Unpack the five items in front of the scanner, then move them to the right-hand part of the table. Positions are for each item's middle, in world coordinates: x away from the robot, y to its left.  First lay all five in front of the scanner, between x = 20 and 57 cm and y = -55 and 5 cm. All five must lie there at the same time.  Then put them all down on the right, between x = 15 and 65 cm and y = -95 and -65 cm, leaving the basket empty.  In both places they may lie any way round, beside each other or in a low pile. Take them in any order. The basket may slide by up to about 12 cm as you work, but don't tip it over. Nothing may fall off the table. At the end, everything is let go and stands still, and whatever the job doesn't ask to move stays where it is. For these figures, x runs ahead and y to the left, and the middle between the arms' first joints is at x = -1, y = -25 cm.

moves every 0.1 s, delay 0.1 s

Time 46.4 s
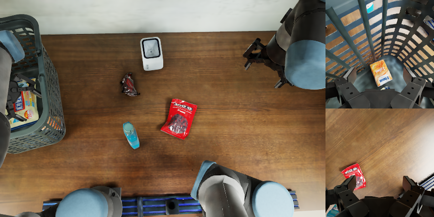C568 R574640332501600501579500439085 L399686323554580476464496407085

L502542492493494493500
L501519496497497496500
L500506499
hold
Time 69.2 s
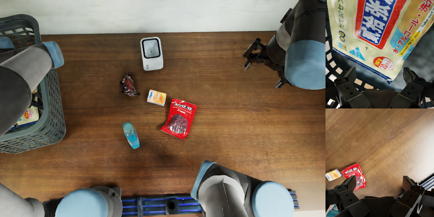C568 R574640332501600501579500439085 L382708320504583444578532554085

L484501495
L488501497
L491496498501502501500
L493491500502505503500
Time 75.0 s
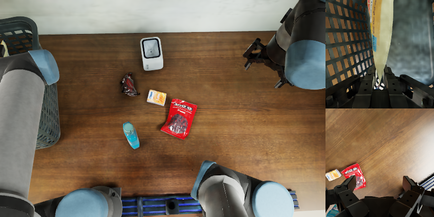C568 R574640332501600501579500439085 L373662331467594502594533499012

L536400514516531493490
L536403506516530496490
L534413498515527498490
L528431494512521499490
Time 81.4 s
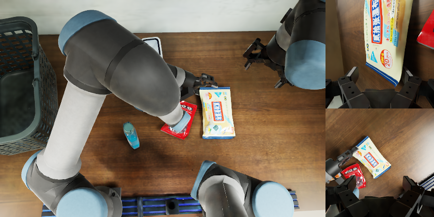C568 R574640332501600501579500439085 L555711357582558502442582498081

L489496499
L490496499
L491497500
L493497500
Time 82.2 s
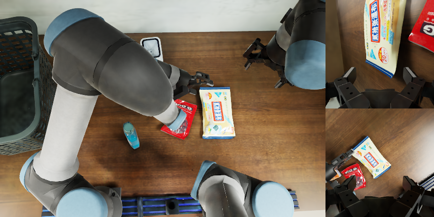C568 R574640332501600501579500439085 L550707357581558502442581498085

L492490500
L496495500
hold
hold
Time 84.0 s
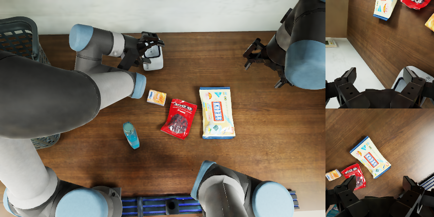C568 R574640332501600501579500439085 L495675379576559528448580471085

L412455495497482499500
L406452484497481498500
L378437470496474497500
L398445461497477497500
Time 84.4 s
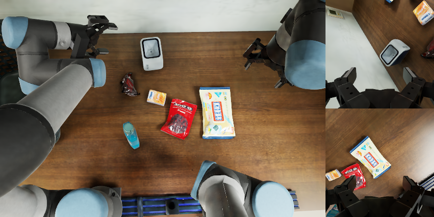C568 R574640332501600501579500439085 L458656377567559544459579455085

L419455459497480498500
L442467465498485498500
L465481476498491499500
L485492489499496499500
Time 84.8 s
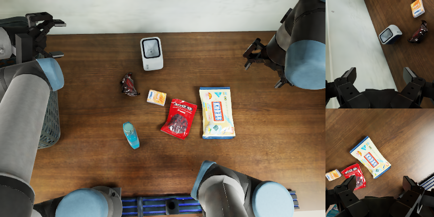C568 R574640332501600501579500439085 L430641363557560557473579444085

L497498498
hold
hold
hold
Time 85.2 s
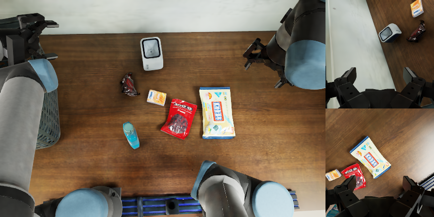C568 R574640332501600501579500439085 L428640361556560557475578443085

R499503501497501499500
R496512505491503497500
R491524511483505493500
R485533516478505488500
R482535518478504483500
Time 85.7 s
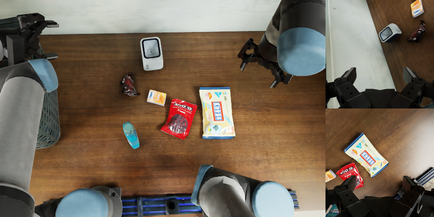C568 R572645334506599487576487436085 L428640361556560557475578443085

R481532516482502483500
R486522511489501487500
R493511506495500494500
R498502502
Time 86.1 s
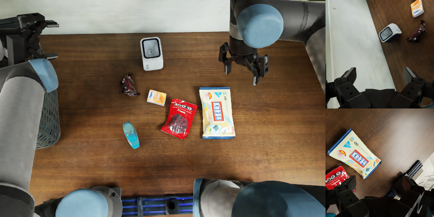C568 R567656339523592467569461439085 L428640361556560557475578443085

hold
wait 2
R500502503499502500500
R499509509496507499500
R497520518492515498500
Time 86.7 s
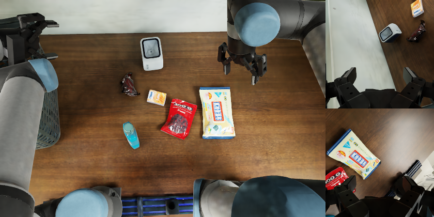C568 R566657340523591466568460439085 L428640361556560557475578443085

R496532526487522496500
R496543531484527494500
R497551532481529492500
R496558531480530490500
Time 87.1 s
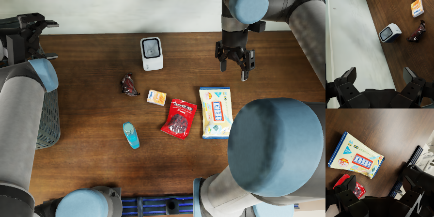C568 R565668349516583446548445431085 L428640361556560557475578443085

R496561527478529488500
R496561522479527486500
R498555516481522487500
R498545511485517489500
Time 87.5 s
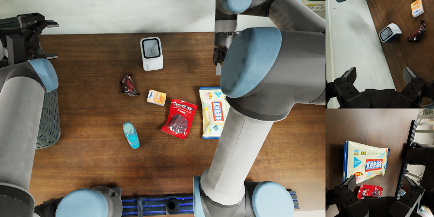C568 R563690358504564423513423437085 L428640361556560557475578443085

R499529506490510493500
R500513503495505497500
R501504501
hold
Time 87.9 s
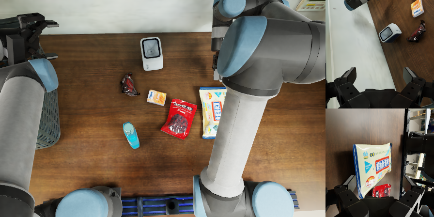C568 R562699360499554416500416446085 L428640361556560557475578443085

hold
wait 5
R500506500
R500512499
R500516499
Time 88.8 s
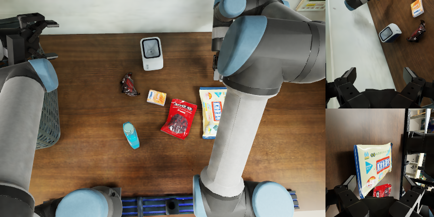C568 R563701361499554416500416446085 L428640361556560557475578443085

R500517499
R500517499
R500516498
R500513494
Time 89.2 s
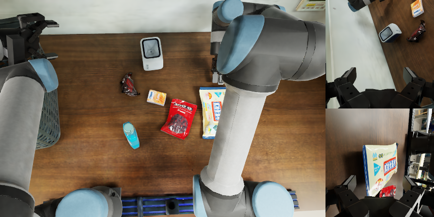C568 R563707361499554416500416446085 L428640361556560557475578443085

R500512490
R500510489
R500505487
R500501485
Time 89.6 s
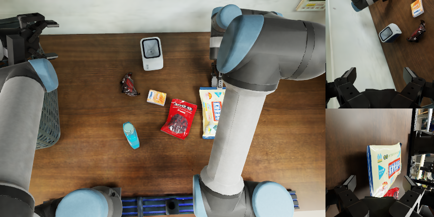C568 R563711358499554416500416446085 L428640361556560557475578443085

R500499482
R501499483
R501498483
R501498483
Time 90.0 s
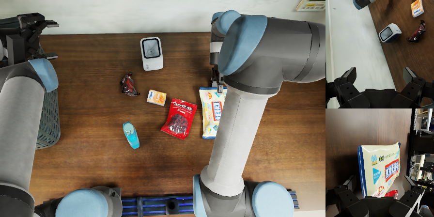C568 R562712352499554416500416446085 L428640361556560557475578443085

R500498487
R500498493501500499460
R500498498501500499460
R500498500500500499460
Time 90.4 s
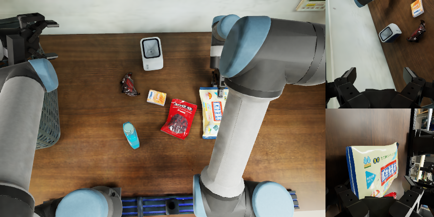C568 R562711348499554416499416446076 L428640361556560557475578443085

R500498500500499500460
R500498499500499500460
R500499499500500500460
R500499500500500500471
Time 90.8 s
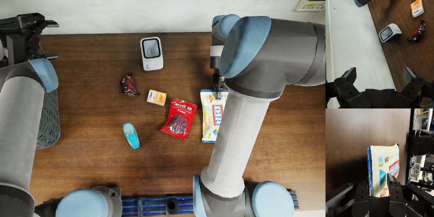C568 R563711348499554416499416446024 L428640361556560557475578443085

R500499500500500500481
R500494500497500500482
R500488500494500500482
R500483500492500500482
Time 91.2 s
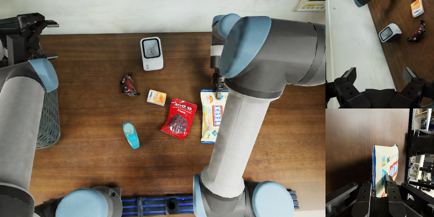C568 R563710348499553415499415447017 L428640361556560557475578443085

R500483500492500500490
R499483499492500500490
R499484500492500500490
R499484499492500500490
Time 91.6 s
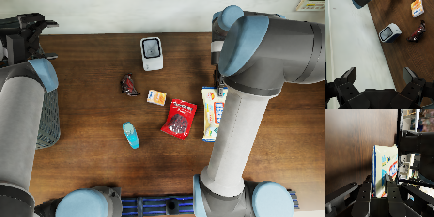C568 R563703348499544410499410456017 L428640361556560557475578443085

R500484500492500500490
R500490500495500500490
R500496500
hold
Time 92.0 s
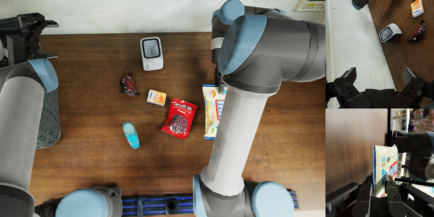C568 R563698348499537407499407463017 L428640361556560557475578443085

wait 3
R513502503500499501490
R548505511502498501490
R597509518503497502490
R642511517504497501490
